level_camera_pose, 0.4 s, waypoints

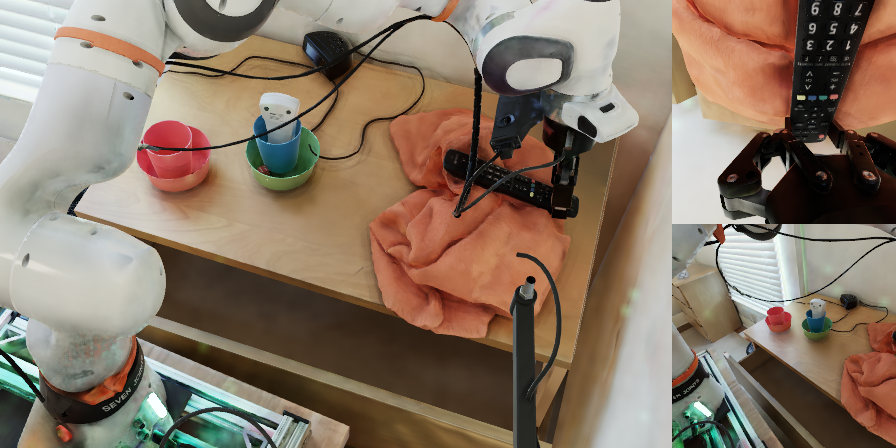R 334 980 765, 8 98 -18, 26 16 95, 50. Camera 1059, 0 80 59, 100 0 0
R583745441508598482526516595050

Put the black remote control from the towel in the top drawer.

R585738442508598481525516595010
